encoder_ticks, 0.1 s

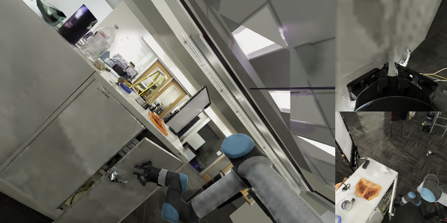R joints -215 -14 100 -211 -55 76, 679 -143 -227, 72 19 -67, -70 24 -67, 20. Camera 421 432 184, 59 -81 -5, -53 -43 73
-400,1892,3186,-358,1419,2910,20

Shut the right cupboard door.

-384,1914,3155,-372,1392,2953,20
